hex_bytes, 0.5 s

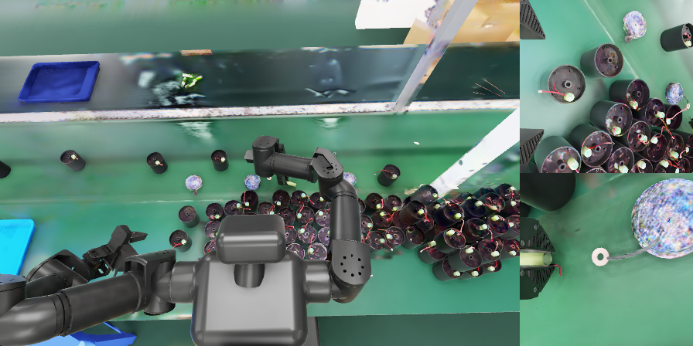R 89 1198 584, 26 96 -10, 30 2 95, 15. L -394 1054 259, 39 82 42, 73 0 -68, 97. Camera 1227, -2 89 46, 100 2 0

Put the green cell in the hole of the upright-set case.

A7E6D33D67DBC67434FFF80080080080080080015D
